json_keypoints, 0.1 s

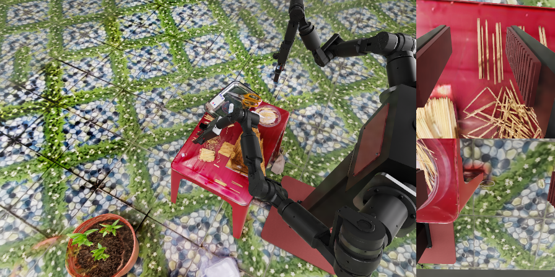R 438 -429 169, -2 2 -100, 2 -100 -2, 86. L 678 60 44, 53 3 -85, 6 -100 1, 43. Camera 305 681 1192, 24 -48 -85, -89 -46 1
{"right": {"points": [440.2, -431.1, 288.5, 436.6, -376.4, 169.4, 438.4, -482.0, 167.7]}, "left": {"points": [614.2, 57.0, 146.0, 679.6, 28.6, 44.5, 675.6, 91.9, 44.0]}}

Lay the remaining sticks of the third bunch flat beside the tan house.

{"right": {"points": [440.3, -431.0, 288.7, 436.8, -376.3, 169.5, 438.5, -481.9, 167.9]}, "left": {"points": [624.3, 46.4, 129.4, 690.4, 17.2, 28.1, 686.5, 82.5, 27.9]}}
